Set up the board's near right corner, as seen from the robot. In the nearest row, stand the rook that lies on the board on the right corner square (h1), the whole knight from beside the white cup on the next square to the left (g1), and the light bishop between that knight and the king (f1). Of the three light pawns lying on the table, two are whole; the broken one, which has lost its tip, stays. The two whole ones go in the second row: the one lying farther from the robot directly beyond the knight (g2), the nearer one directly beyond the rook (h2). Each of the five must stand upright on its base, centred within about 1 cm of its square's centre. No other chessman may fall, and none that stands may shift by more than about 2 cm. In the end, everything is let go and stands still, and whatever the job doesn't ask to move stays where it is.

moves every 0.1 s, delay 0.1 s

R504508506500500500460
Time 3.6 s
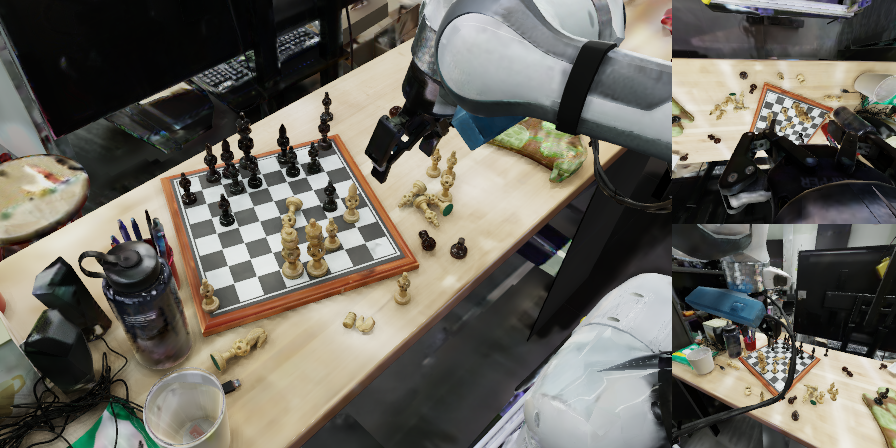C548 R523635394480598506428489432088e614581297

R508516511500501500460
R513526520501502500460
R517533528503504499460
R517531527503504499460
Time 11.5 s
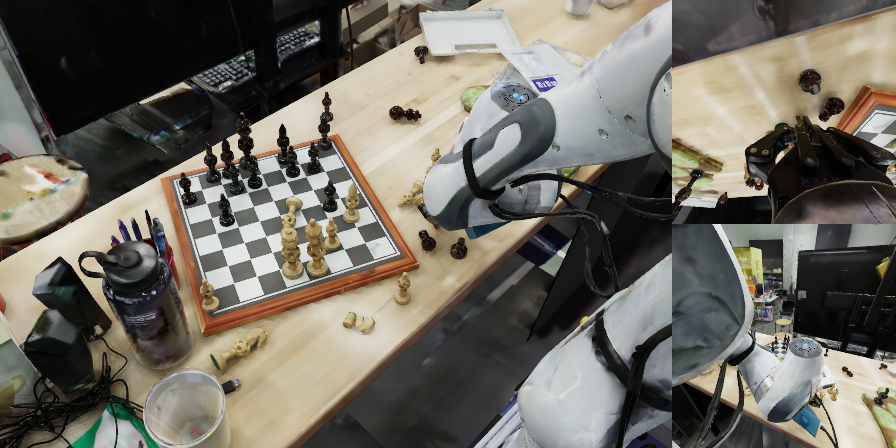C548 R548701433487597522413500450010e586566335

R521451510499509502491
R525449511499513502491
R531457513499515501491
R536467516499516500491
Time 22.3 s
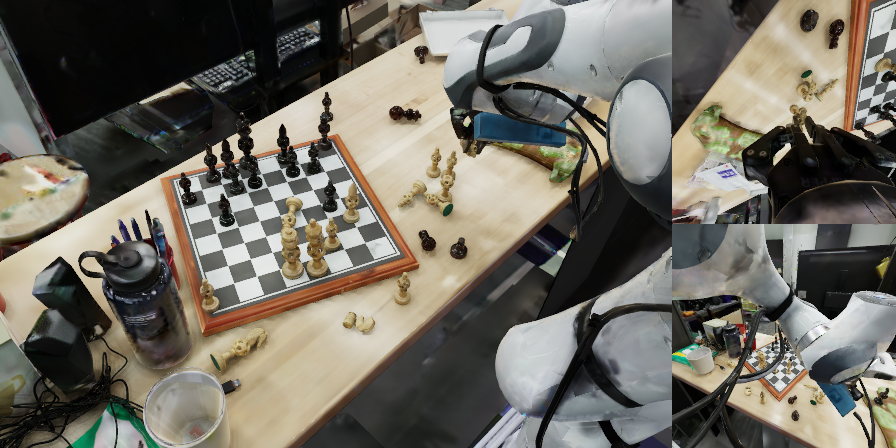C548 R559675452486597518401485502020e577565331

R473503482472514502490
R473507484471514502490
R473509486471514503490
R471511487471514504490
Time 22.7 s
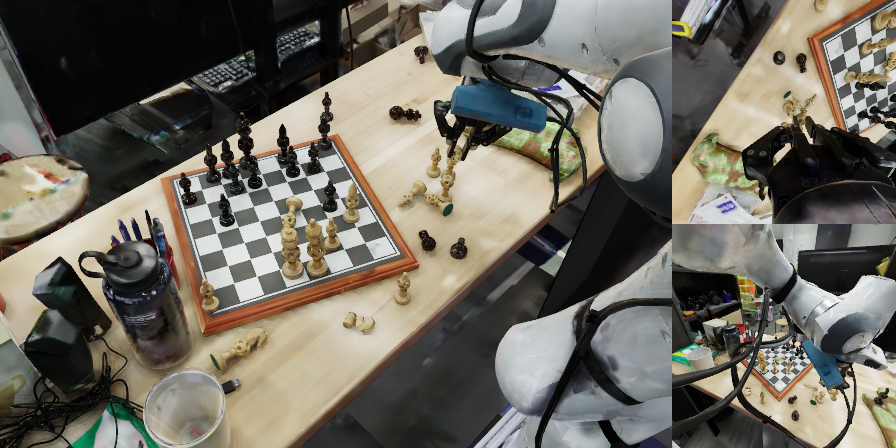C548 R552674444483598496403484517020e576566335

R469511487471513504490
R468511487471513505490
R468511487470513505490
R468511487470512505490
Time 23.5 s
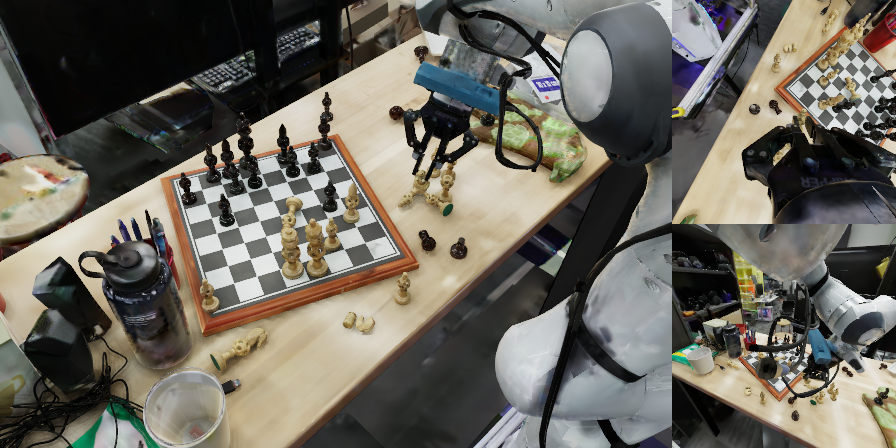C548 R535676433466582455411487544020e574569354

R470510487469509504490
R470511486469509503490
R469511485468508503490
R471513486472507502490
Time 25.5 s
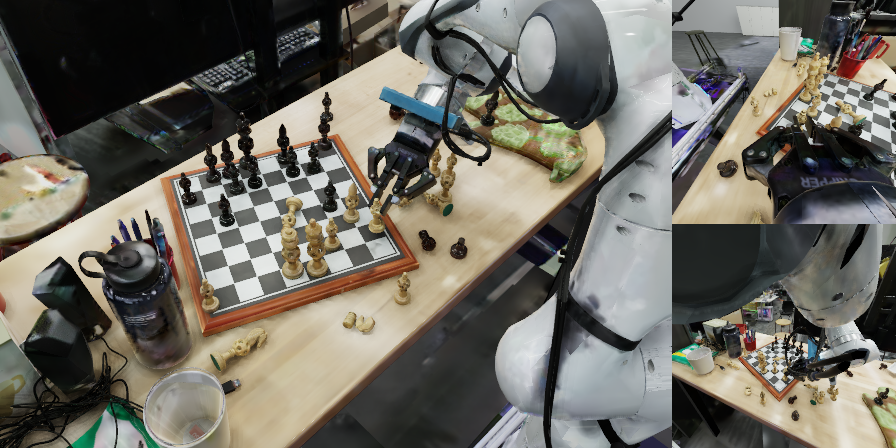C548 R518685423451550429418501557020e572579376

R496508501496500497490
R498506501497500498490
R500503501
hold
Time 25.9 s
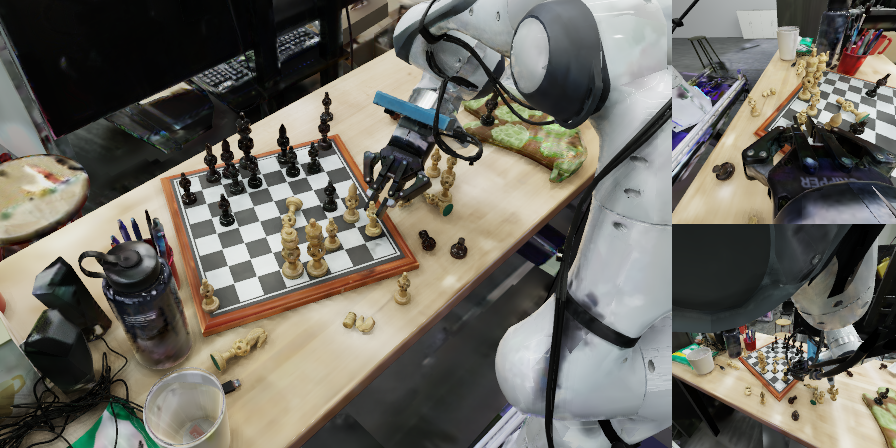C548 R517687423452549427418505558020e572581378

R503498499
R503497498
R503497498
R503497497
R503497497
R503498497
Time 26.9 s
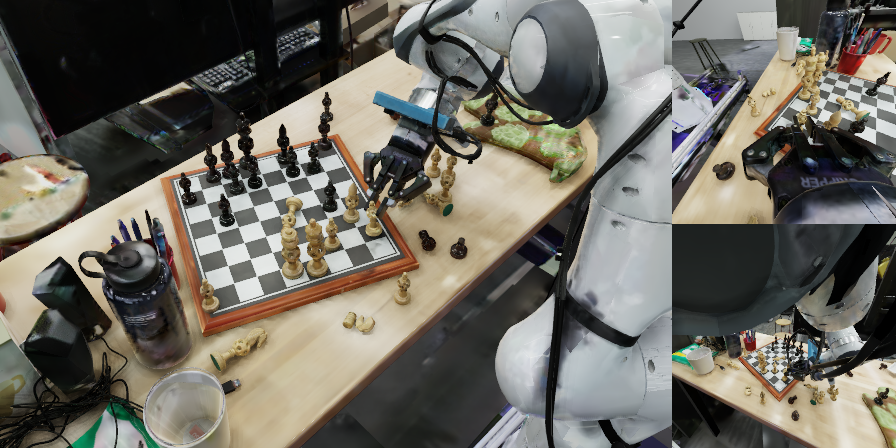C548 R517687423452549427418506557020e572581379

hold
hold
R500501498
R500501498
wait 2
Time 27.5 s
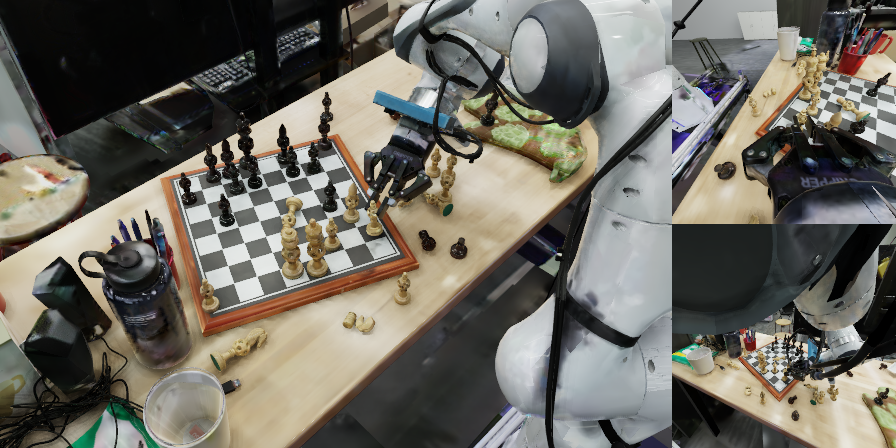C548 R517687423452549427418506557020e572581378

hold
R500502501501500502490
R500504503503500503490
R500506503504500505490
R500507504504501506490
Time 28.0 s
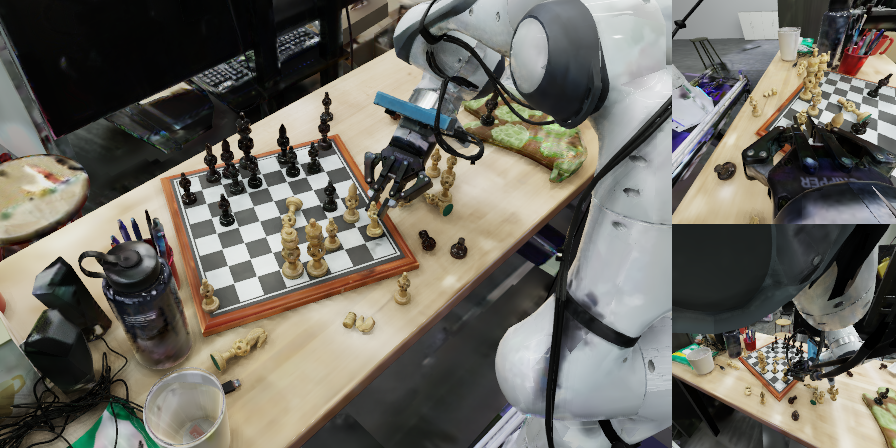C548 R517687422452549427417504556020e572581378

R499509505505501506490
R497511505504502506490
R496510506504503505490
R495508506503503504490
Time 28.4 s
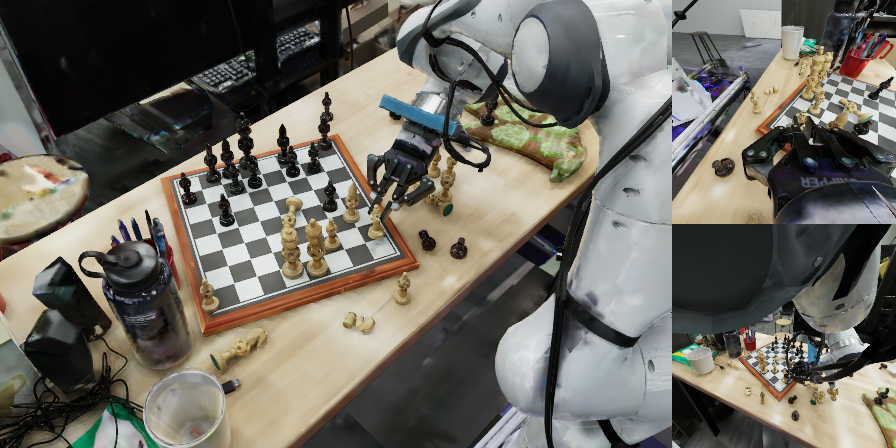C548 R518688422451549427417499555020e572581378

R495507506502503503490
R495505507502503502490
R494505507502503502490
R494504507502503502490
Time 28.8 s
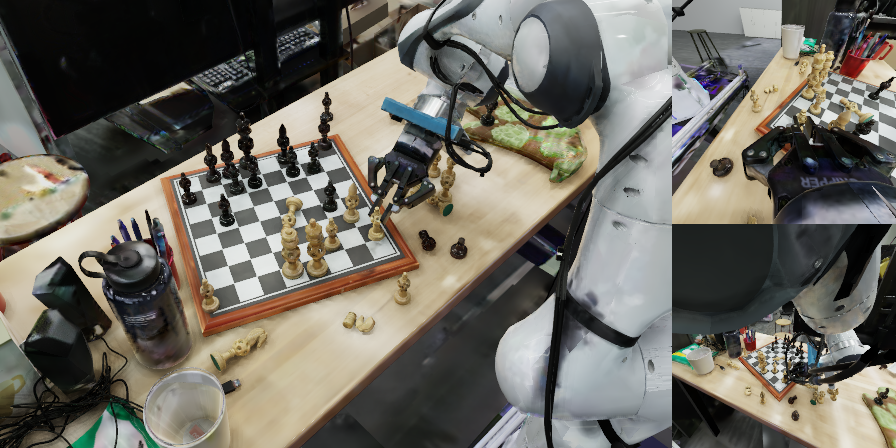C548 R519689422451549428417498555020e572581378

R494504507502503502490
R496504505
R497503503
R498502502
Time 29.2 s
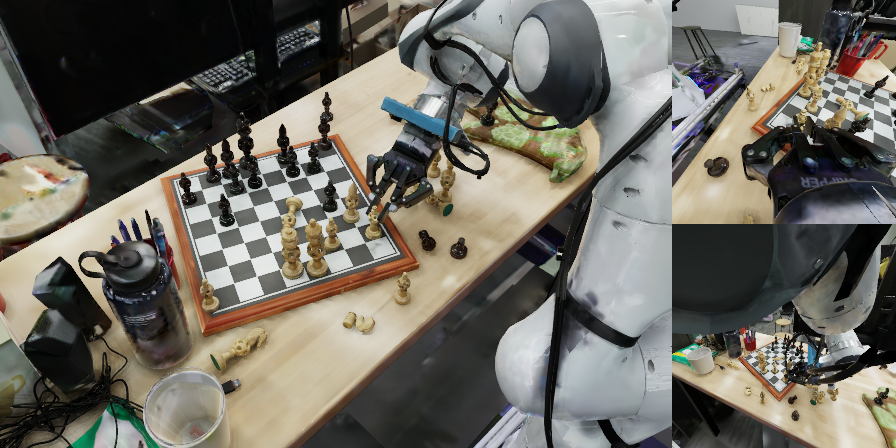C548 R517690423449549430418496557020e572581378

hold
hold
hold
hold
R499501500499499500514
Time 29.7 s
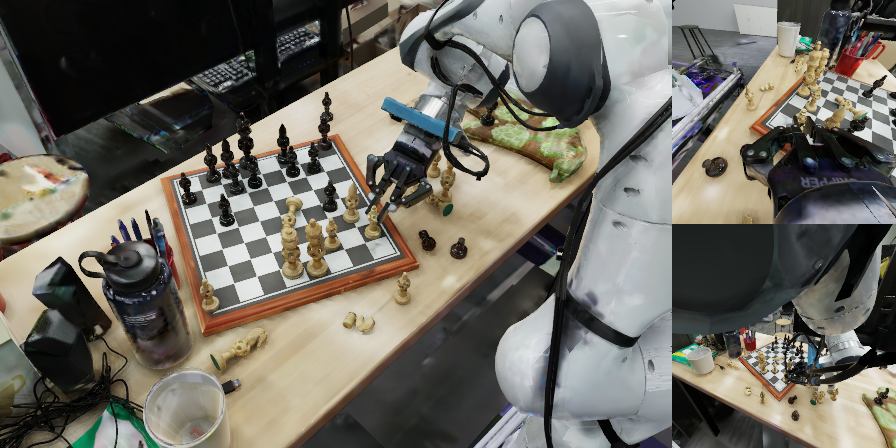C548 R517690423448549430418496558020e572581378

R500501500499500500509
R500501500499500500509
hold
hold
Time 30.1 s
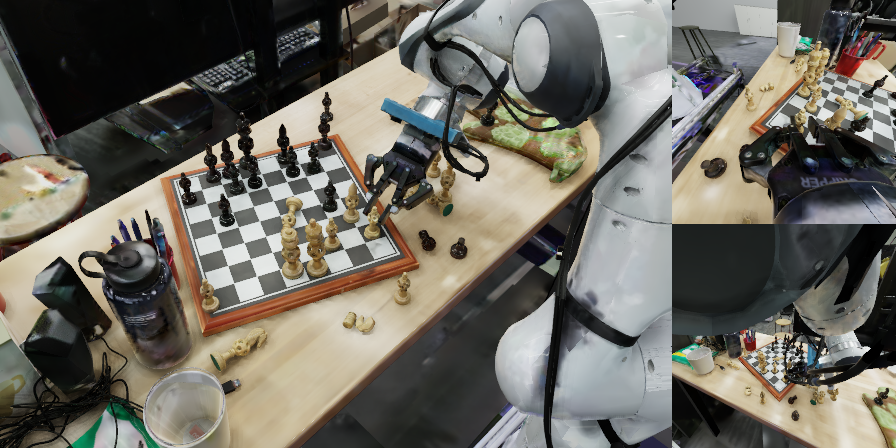C548 R517690423448549430418496558029e572581379

hold
R500498501
R500498501
R500498501
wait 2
R504492505
R508486510
R513477517501500497500
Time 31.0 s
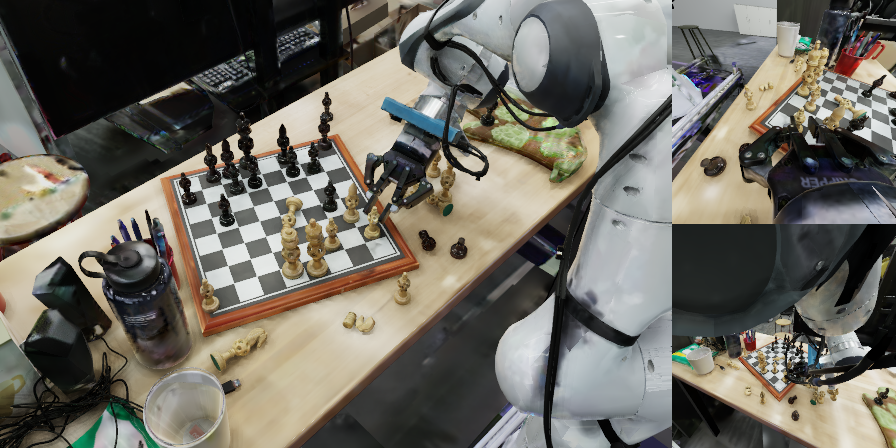C548 R517689425448549431419495558029e573581379

R517471521502501494500
R514469520505502489500
R510468517508503484500
R502468510511504481500
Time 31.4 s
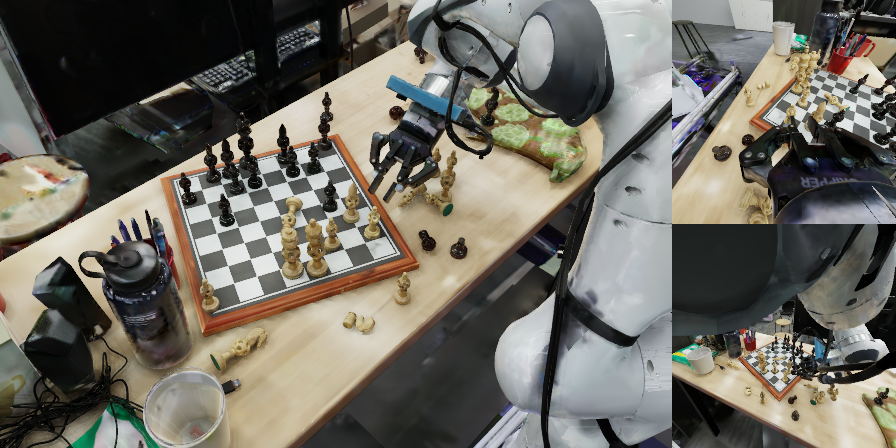C548 R520682433448555434420497560029e573580376

R495470505514505480500
R490473502517506479500
R489477498519507479500
R490479495520508480500
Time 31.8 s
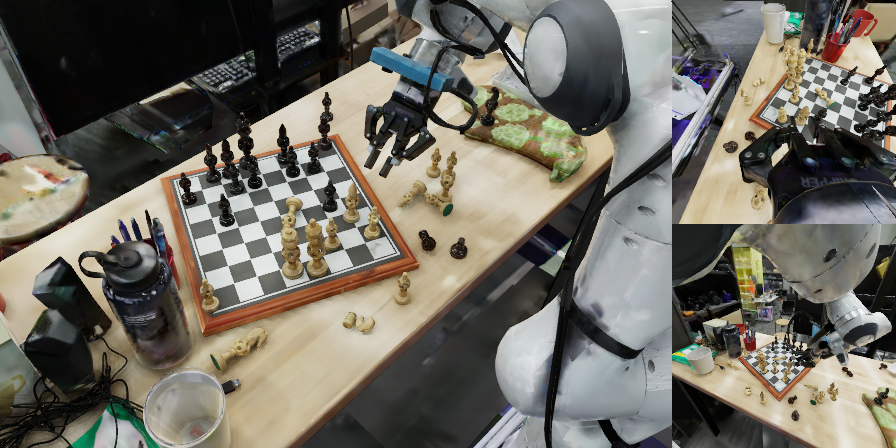C548 R516673437456572446424502565029e572574367

R491481494520508482500
R496490491516506486500
R499499490511505490500
R502507490508503493500
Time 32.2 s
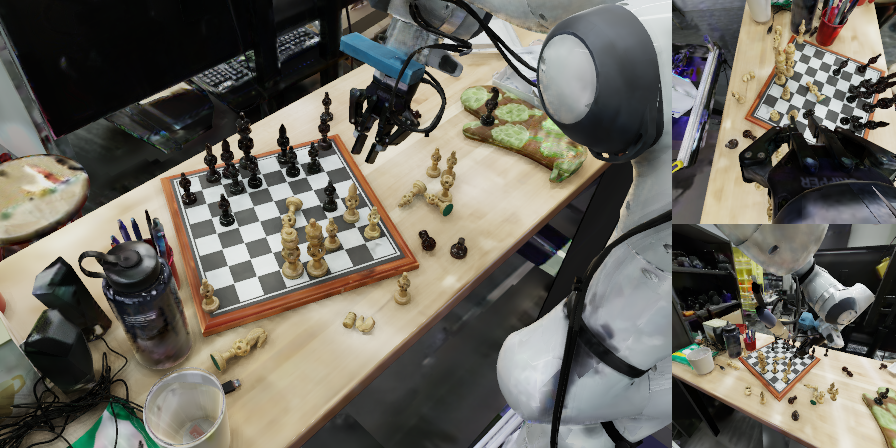C548 R511667437463585461428500569029e571570356

R503512491506503494500
R504511493504502495500
R505508493503501496500
R505504494503501497500
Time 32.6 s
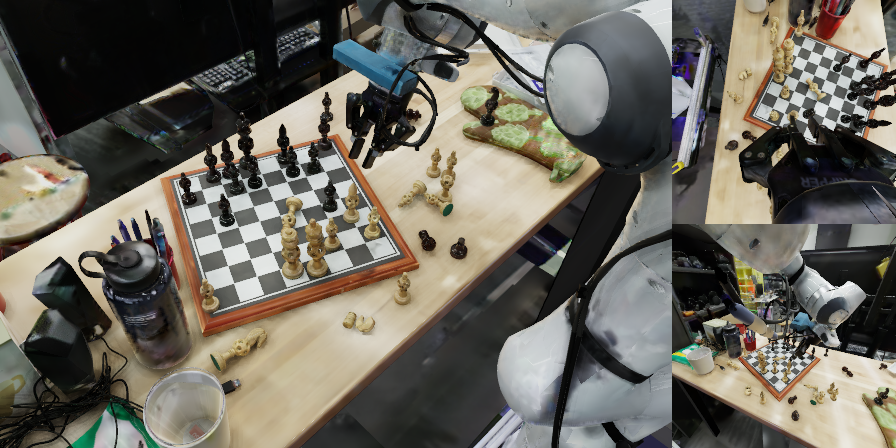C548 R511670436465586464429500571029e570569352

R505502495503500497500
R505501495503500497500
R505501495503500497500
R504501495502500497500
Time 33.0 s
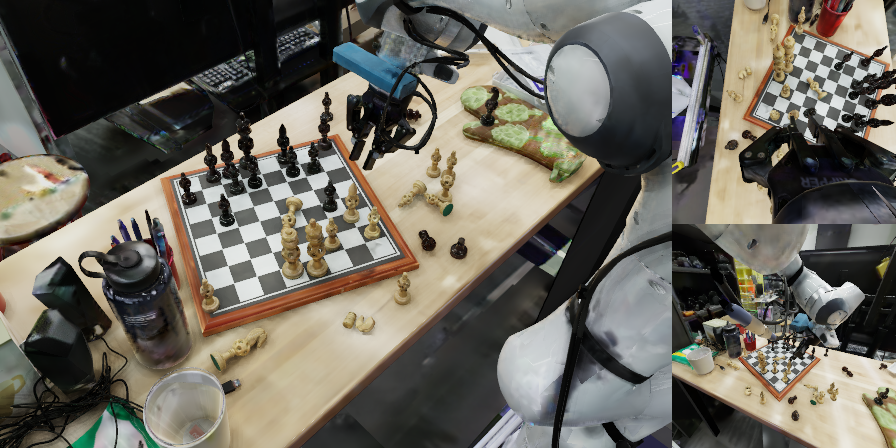C548 R512670436466587466429500571029e570568351

R503500496
R502500498
hold
hold
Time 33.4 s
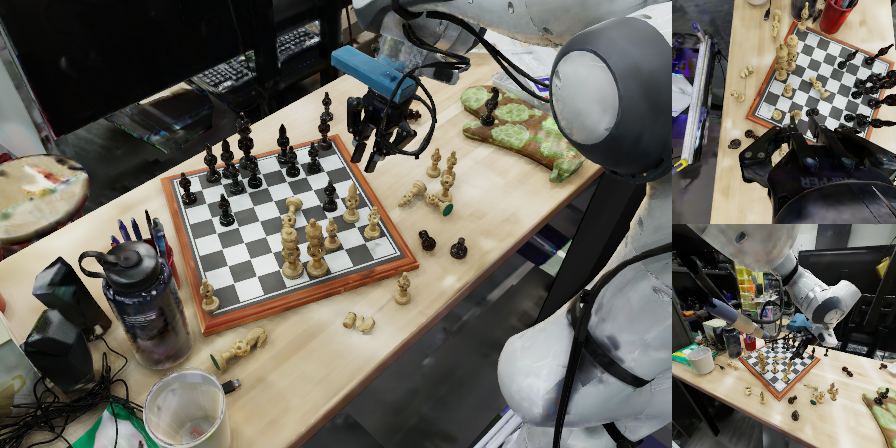C548 R512670434467589467429500571029e571568349

R501501502
hold
hold
hold
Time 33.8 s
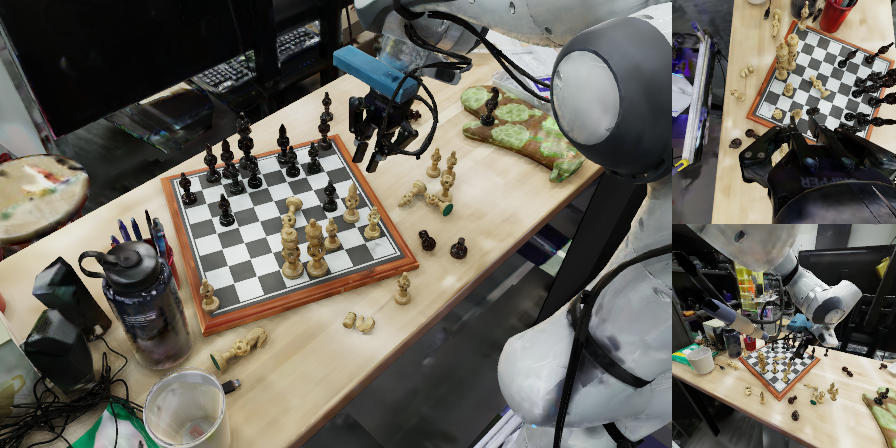C548 R512670435467589467430500571029e571568350

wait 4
R496510500
R492519499
R492518499
R492520497
R493519497
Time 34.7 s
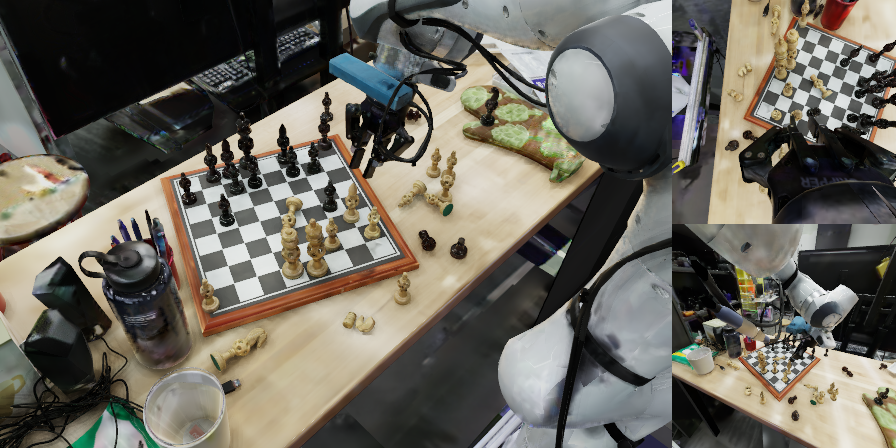C548 R511675434468589466429501571029e570568351

R493517496
R493514496
R493512496
R493510496
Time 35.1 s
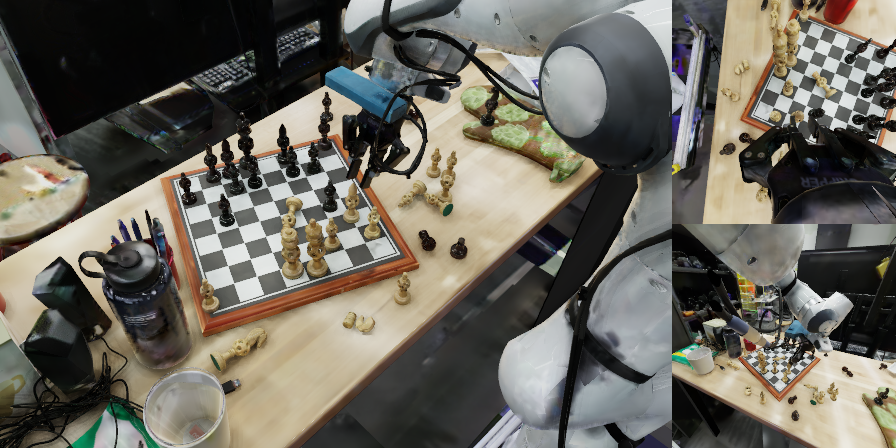C548 R510680434469589466429502571029e569569353

R493509496
R493509496
R493509496
R493508496
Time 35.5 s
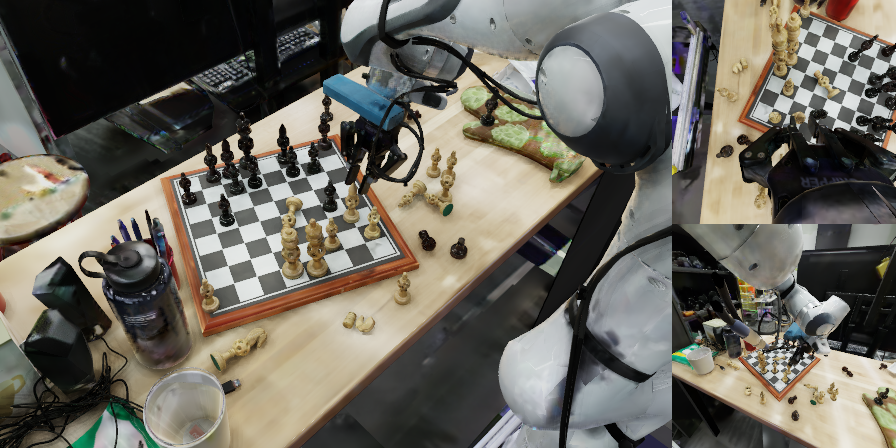C548 R509682433469589467429502571029e569569354

R494505497
R494502497500501503500
R495500498500501503500
R495500498500501503500
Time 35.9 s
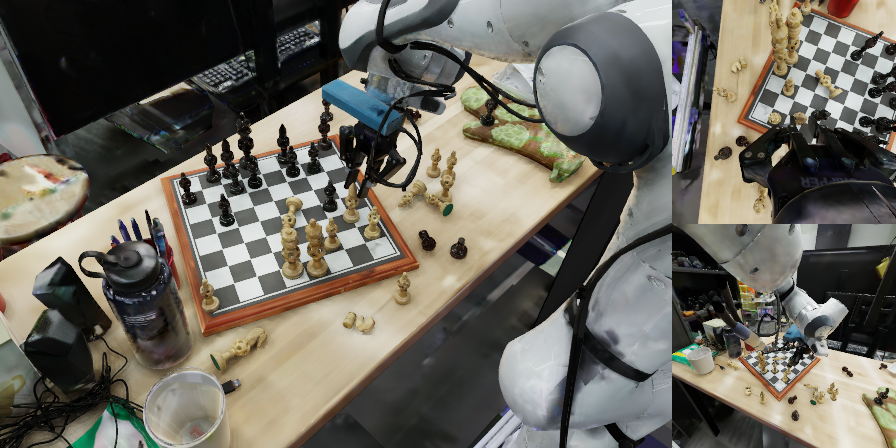C548 R509684433469589466429502571029e569569354

R495500498500500503500
R496500498
R498500499
hold
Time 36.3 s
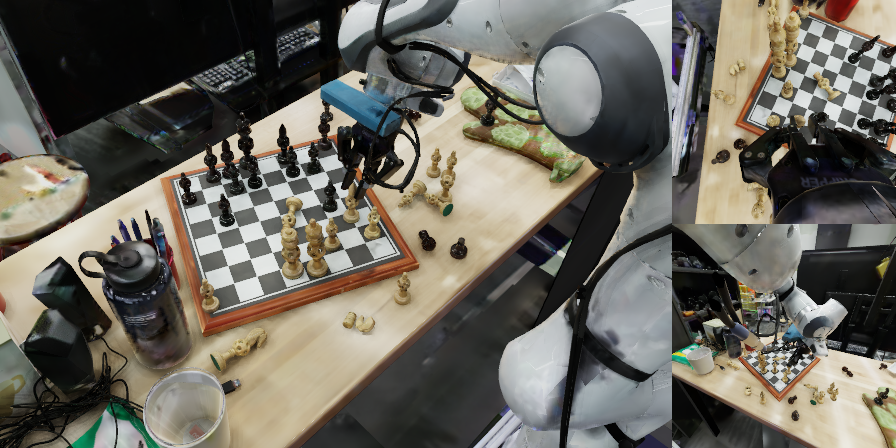C548 R508684432467588466430501571029e569569354

hold
R502499500
hold
hold
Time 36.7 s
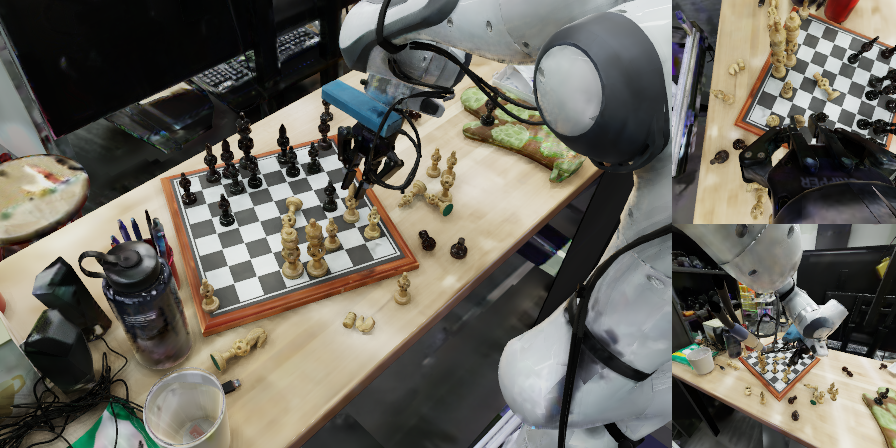C548 R508684432467588466429500571029e569569354

hold
hold
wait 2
R500499499500500500472
R500499499500500500472
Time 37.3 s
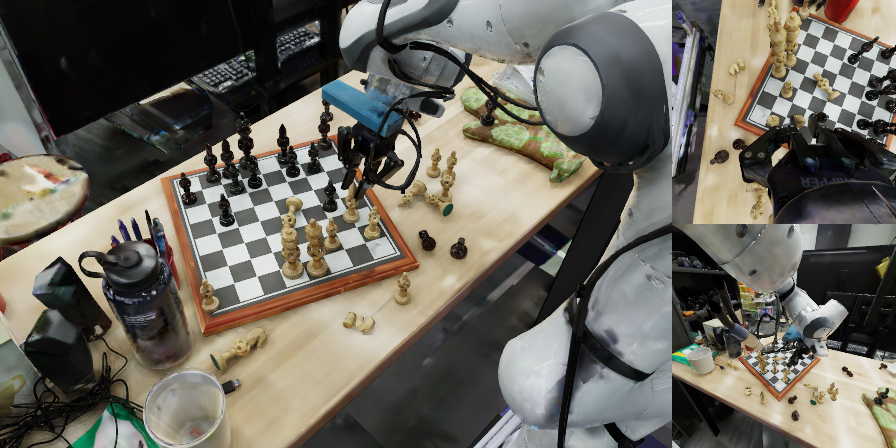C548 R508684432467588466429500571025e569569354

R500499499500500500475
R500499499500500500484
R500499499500500500486
R500499499500500500486
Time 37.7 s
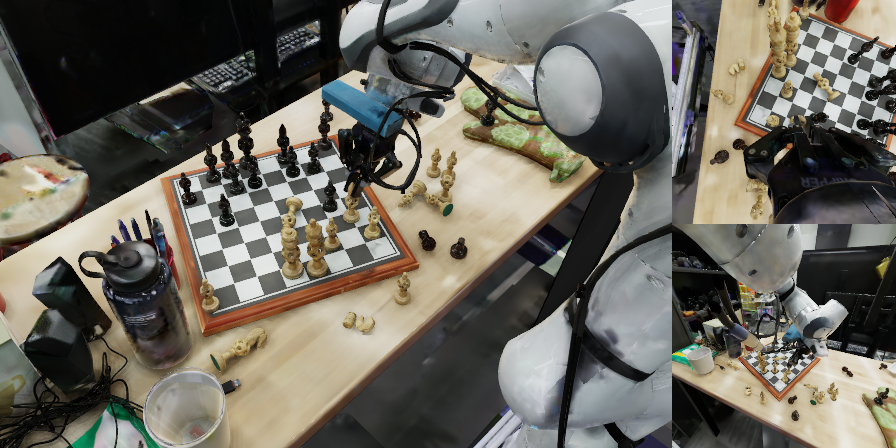C548 R508684432467588467429500571015e569569354

R500499499500500500486
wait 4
R500491499
R499481498
R498468491
R496457484
R494448473
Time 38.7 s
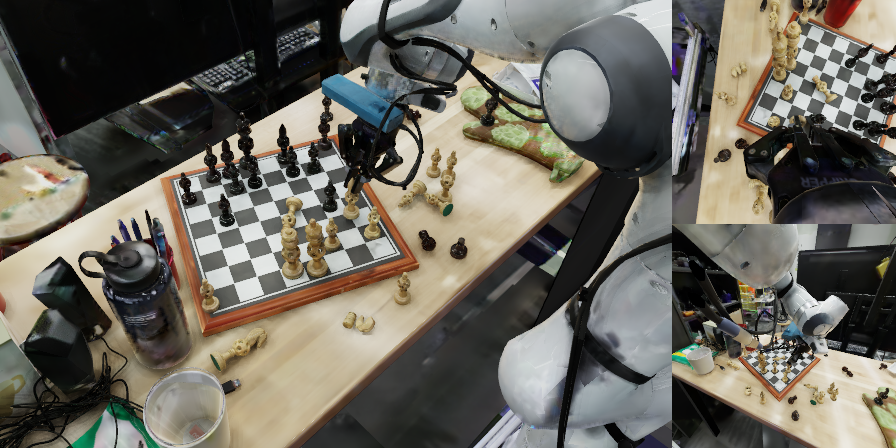C548 R508678431466588467429499570015e570568349

R493444465
R495455457
R497468451
R500482453
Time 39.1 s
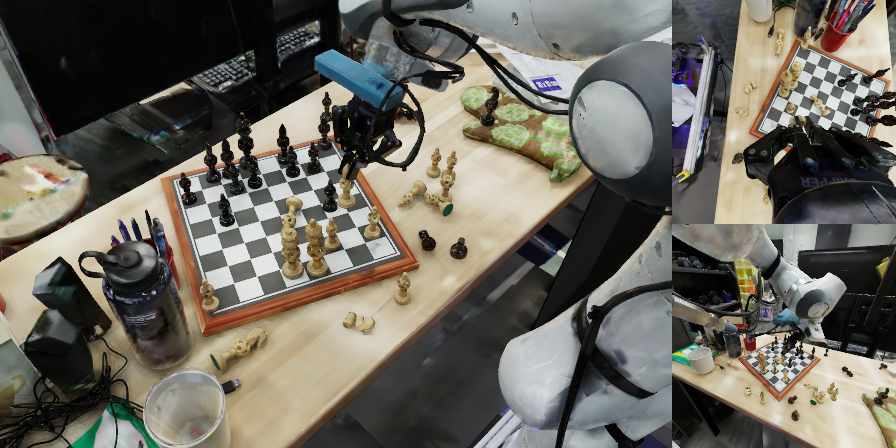C548 R505663421466588467428498570015e572566338

R498505459499502498490
R496521467499502498490
R494528475499502499490
R493532487
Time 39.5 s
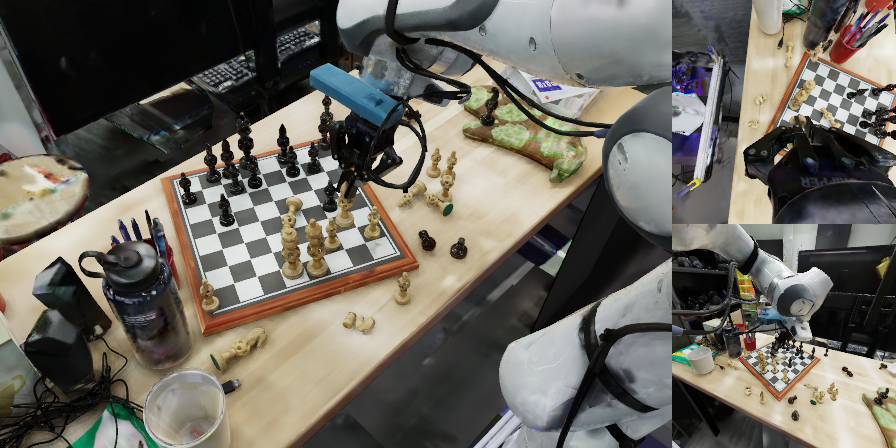C548 R504666409467588466428500569015e573566328

R494529494
R494525499
R494521502
R493516504
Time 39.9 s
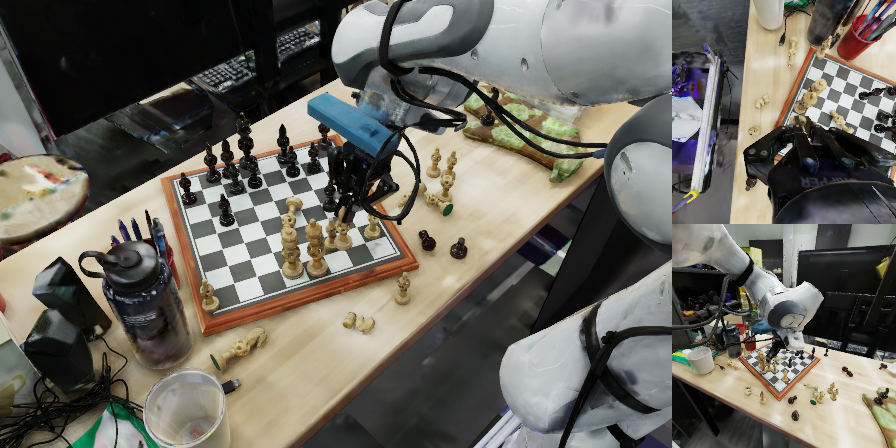C548 R504673406467588467429500571015e573566328

R493514505
R494513505
R494513505
R494513505
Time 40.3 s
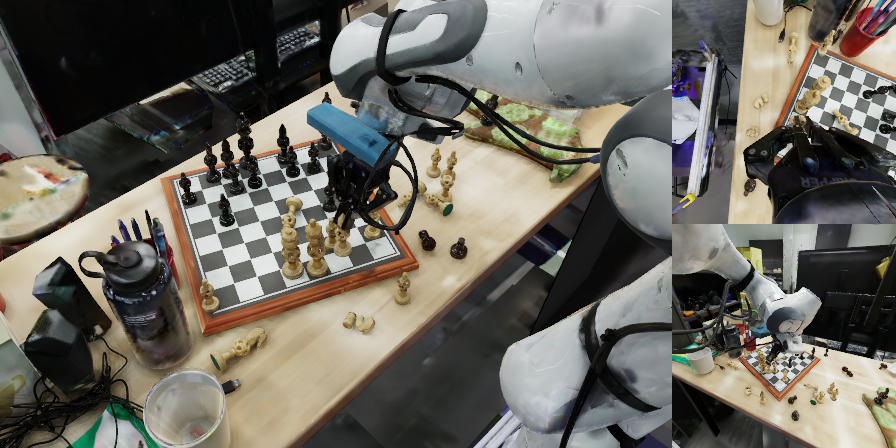C548 R504676406467588467430500571015e573566329

R494513505
R494512505
R494510505
R494507505
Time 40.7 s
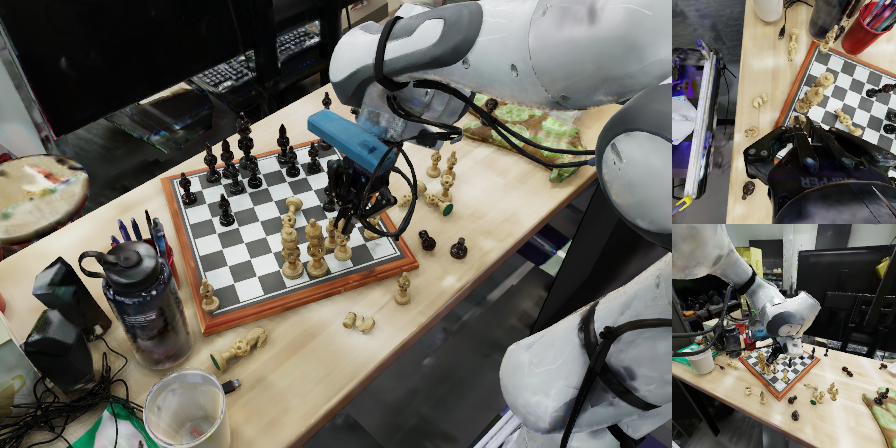C548 R504679406467588467430500571015e572566331

R494505505
R494504505
R494503505
R494503504
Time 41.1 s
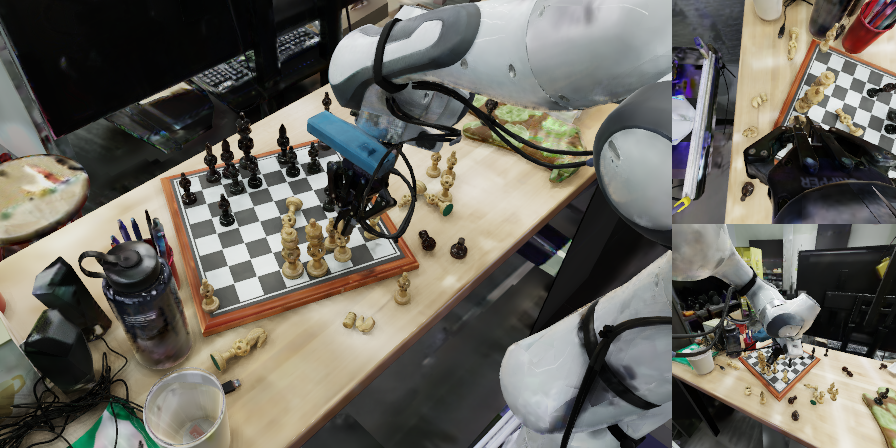C548 R503680407467588467430500571015e572566331

R496502504
R497500503
R498498503
R499498502
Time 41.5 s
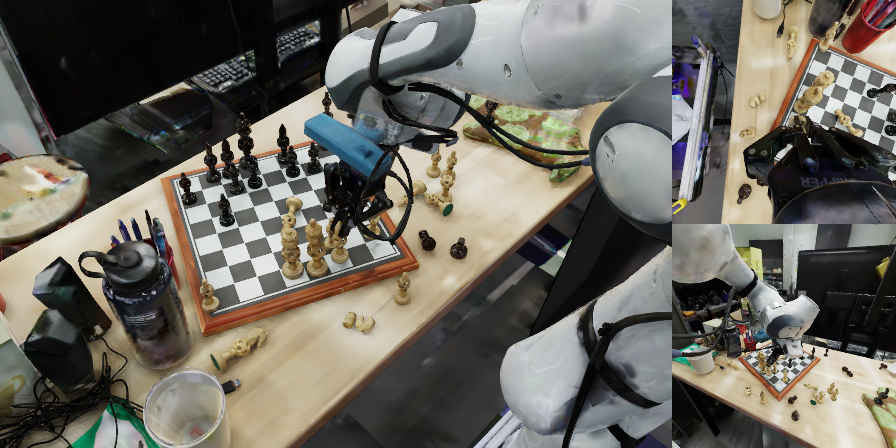C548 R502680407467588467429500571015e572566333

R500498501
hold
hold
hold
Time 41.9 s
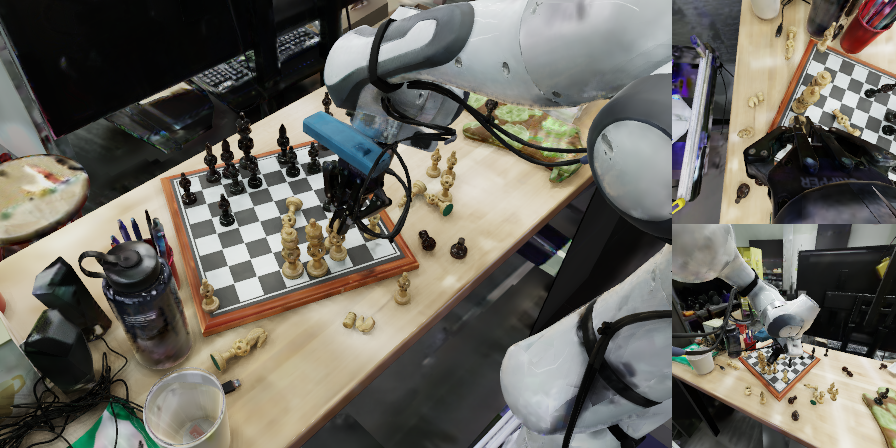C548 R502680408466588467429500571015e571566333

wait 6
R501503498
R502506498500500501490
R502507497
R502509498
R501511498501500501490
R500511500
R500510501
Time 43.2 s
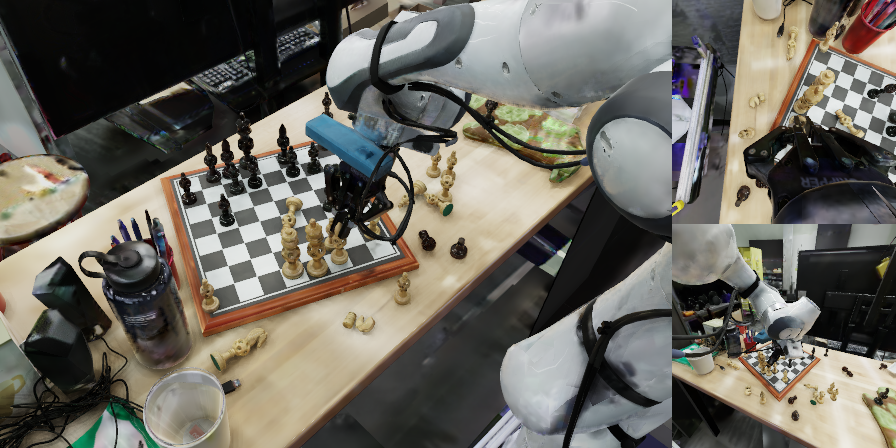C548 R503682407466588466429500570015e571566334

R500508502
R500506502
R500505502503501501490
R500505502503501501490
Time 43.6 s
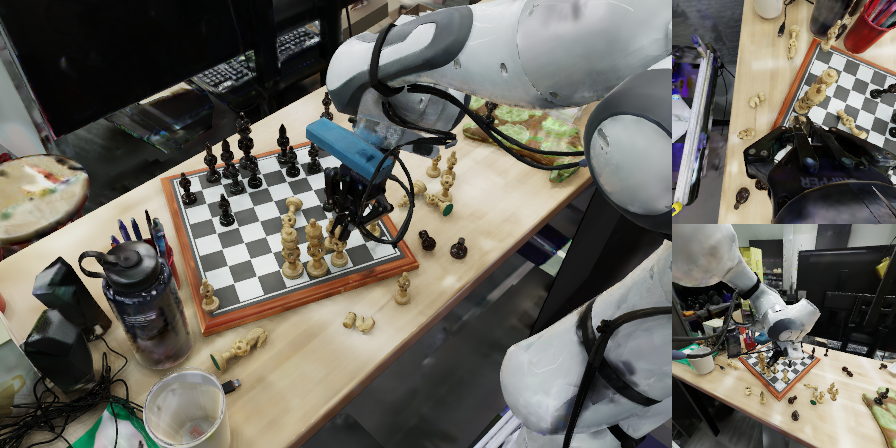C548 R502683407466588466429499570015e571566334

R501504501
R501502500
hold
hold
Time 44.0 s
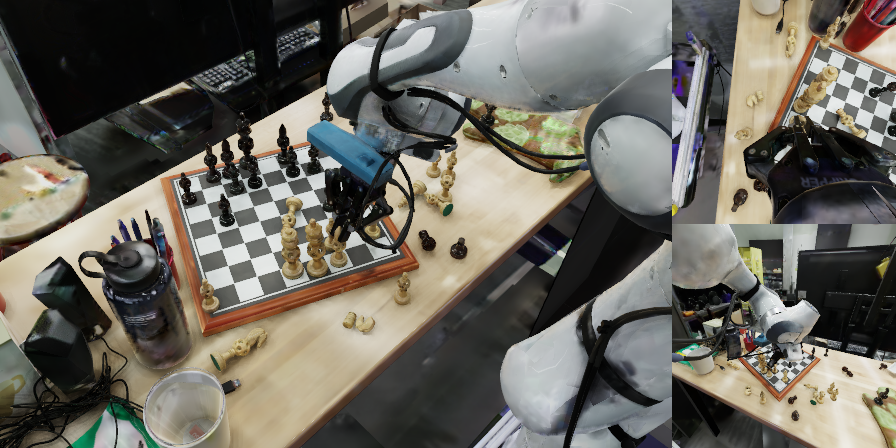C548 R502684407465588467429498571015e571566334

hold
hold
R501500499500500500514
R501500499500500500510
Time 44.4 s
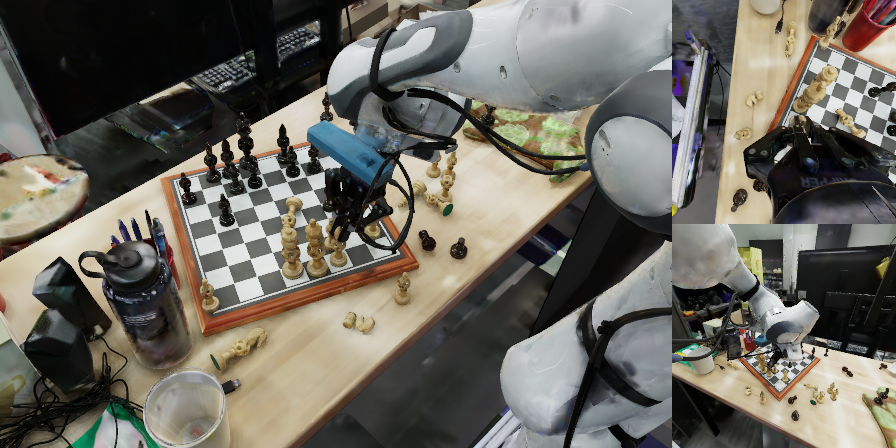C548 R502684407465588468429497571015e571566334

R501500499500500500510
R500499500
R500498500
R499498501
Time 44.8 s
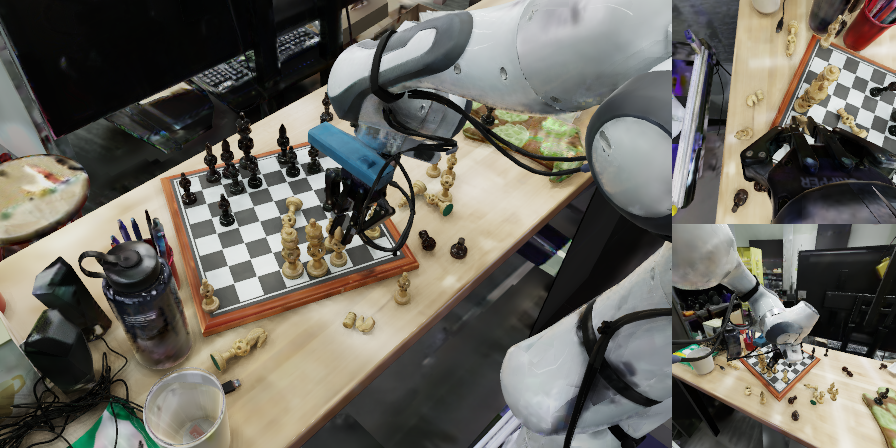C548 R503684407465588468429498571024e571566334

hold
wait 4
R503490503
R506480506
R514471514502499498500
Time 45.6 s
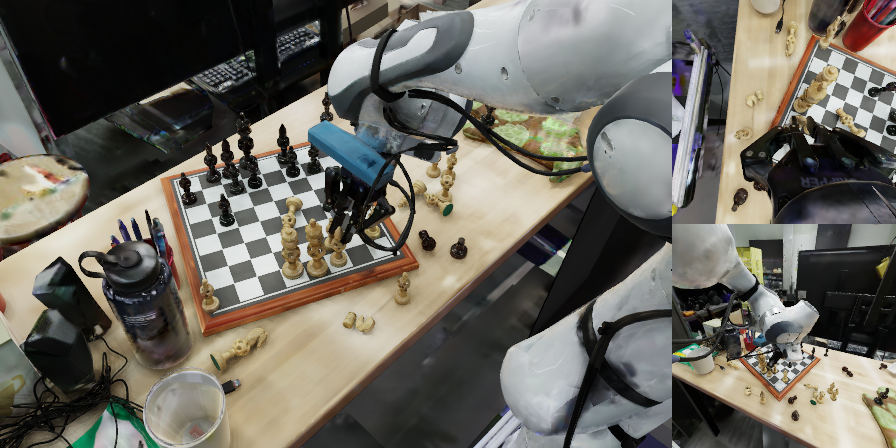C548 R503683408464588469429496571024e572566333

R522465521504499497500
R529471526510497493500
R532479528514495490500
R532489527517494487500
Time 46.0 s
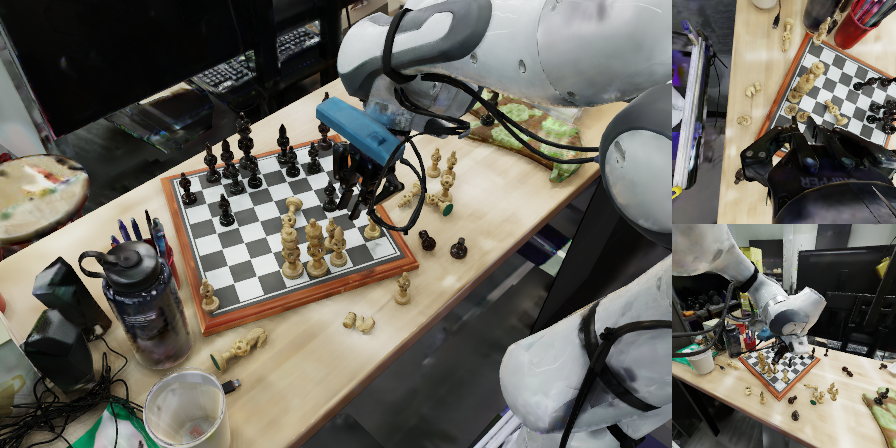C548 R508674415468592477428492569024e573566329

R530494529520493485500
R529499529521494485500
R528502528522494484500
R528507527522494483500
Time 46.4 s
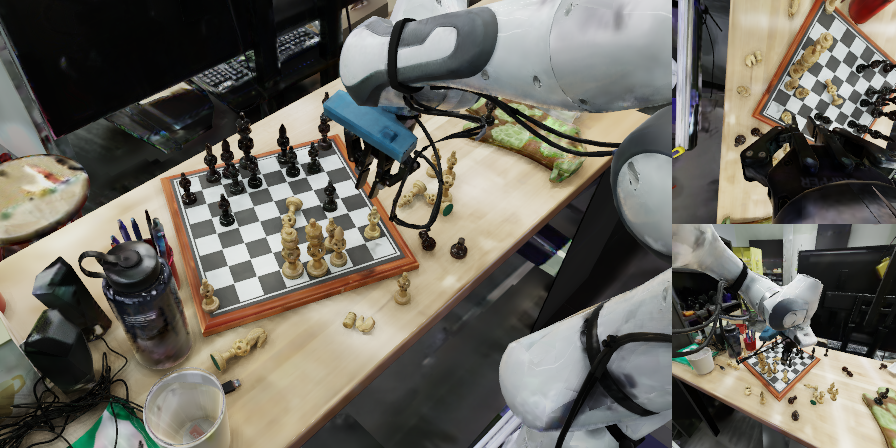C548 R515672424480598495421487561024e573566324

R528510526522495483500
R527513525521495483500
R527516524521495483500
R526517523521495482500
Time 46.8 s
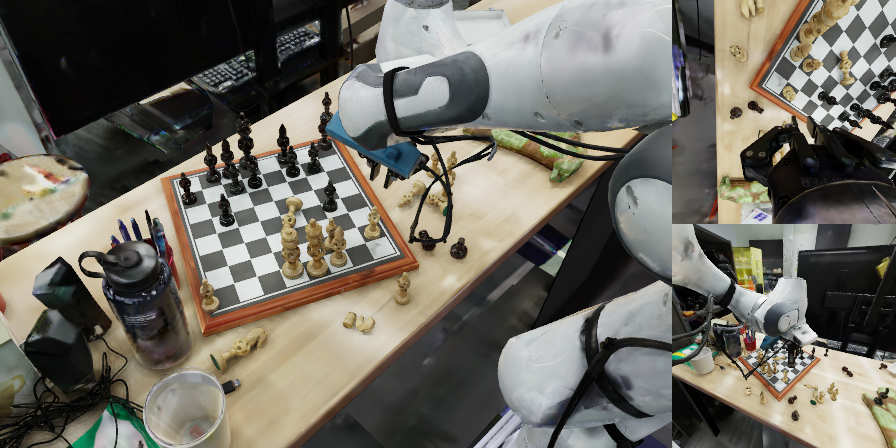C548 R522675432495599516416488552024e571566322

R525517523521495482500
R523517523520495482500
R522517523519495482500
R520517522517496484500
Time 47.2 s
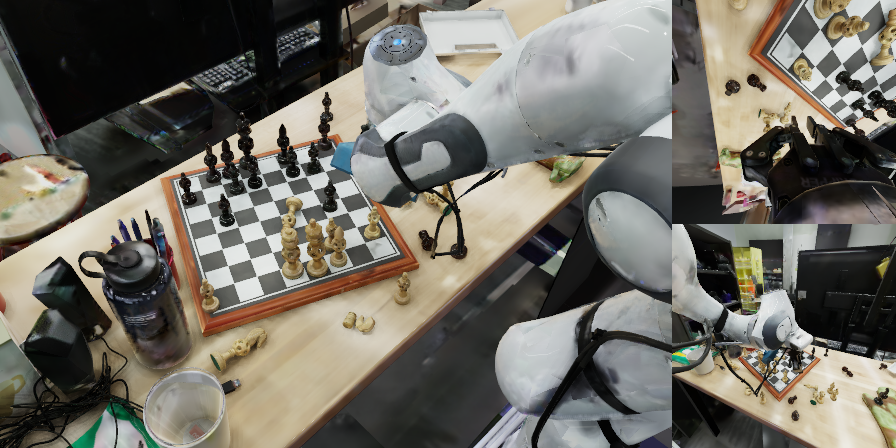C548 R529680439512592537411493545024e567567322

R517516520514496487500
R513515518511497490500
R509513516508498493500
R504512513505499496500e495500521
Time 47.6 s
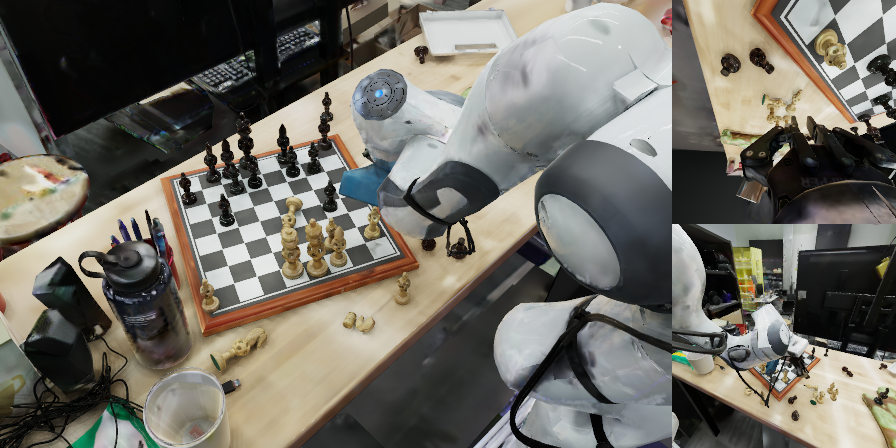C548 R534684444522584549409500542024e561568323

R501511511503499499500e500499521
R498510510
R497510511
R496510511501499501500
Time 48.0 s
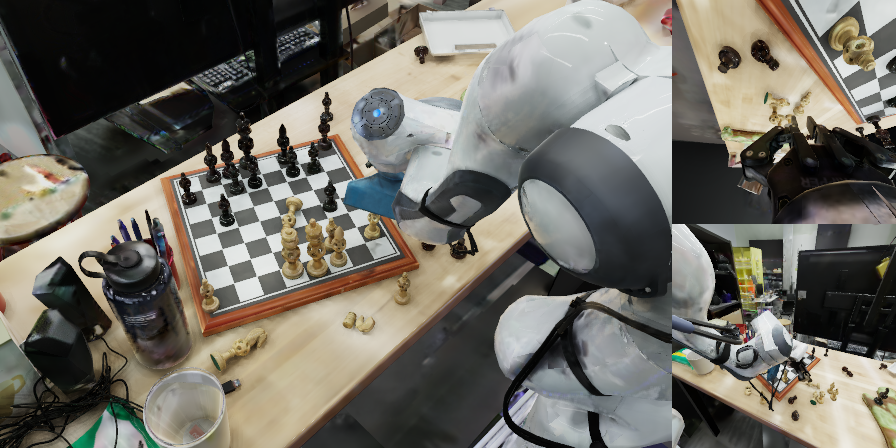C548 R537687445524582551409501542024e559568326

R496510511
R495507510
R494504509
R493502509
